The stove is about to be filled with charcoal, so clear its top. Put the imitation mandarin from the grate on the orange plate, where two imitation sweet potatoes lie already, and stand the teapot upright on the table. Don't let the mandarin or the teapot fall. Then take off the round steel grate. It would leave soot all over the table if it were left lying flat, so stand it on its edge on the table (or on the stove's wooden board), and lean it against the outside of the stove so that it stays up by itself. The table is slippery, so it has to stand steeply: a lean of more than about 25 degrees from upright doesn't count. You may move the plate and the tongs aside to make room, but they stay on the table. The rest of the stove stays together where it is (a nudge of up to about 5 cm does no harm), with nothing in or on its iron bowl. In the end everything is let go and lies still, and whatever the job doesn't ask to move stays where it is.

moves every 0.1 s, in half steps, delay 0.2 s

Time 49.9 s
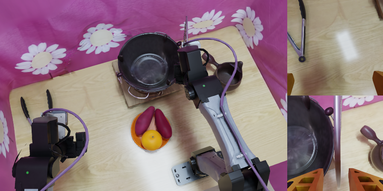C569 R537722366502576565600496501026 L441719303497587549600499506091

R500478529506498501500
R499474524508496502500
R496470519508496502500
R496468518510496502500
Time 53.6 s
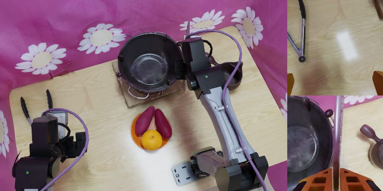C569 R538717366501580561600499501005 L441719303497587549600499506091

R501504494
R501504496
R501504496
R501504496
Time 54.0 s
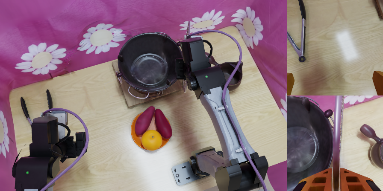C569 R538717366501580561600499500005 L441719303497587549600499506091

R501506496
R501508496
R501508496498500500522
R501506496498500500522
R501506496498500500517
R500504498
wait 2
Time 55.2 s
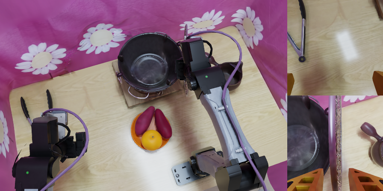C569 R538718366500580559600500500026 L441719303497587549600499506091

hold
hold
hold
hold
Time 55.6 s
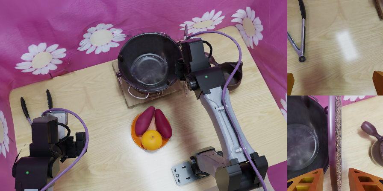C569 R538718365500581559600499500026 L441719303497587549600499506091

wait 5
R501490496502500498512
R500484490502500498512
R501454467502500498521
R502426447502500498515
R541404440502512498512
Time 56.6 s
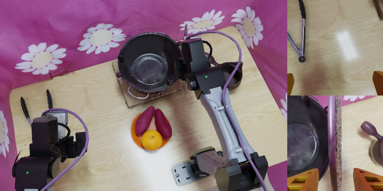C569 R537718365500581559600499501044 L441719303497587549600499506091

R581398441502524498500
R576436454497522497500
R549474464493514496500
R515500473489502495500
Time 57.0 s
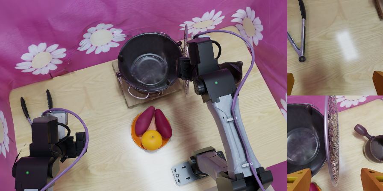C569 R545703359504578563600501492055 L441719303497587549600499506091

R506500481493498496500
R506496485495498497500
R505494489
R500492490
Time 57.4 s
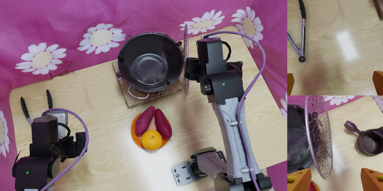C569 R546704357506580560600500491055 L441719303497587549600499506091

R501492494
R500494498
hold
hold
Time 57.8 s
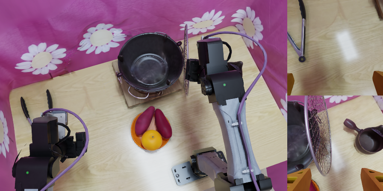C569 R547703356506581559600499492055 L441719303497587549600499506091

hold
hold
hold
hold
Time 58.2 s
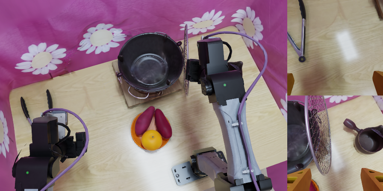C569 R547703356506580559600499492055 L441719303497587549600499506091

hold
hold
hold
hold
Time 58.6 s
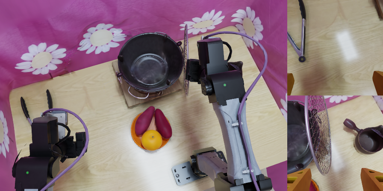C569 R547703356506580559600499492055 L441719303497587549600499506091

hold
hold
hold
hold
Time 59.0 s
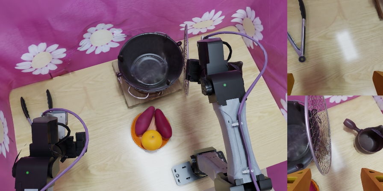C569 R547703356506580559600499492055 L441719303497587549600499506091

hold
hold
hold
hold
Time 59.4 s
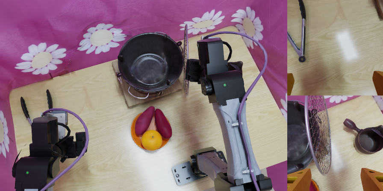C569 R547703356506580559600499492055 L441719303497587549600499506091

done
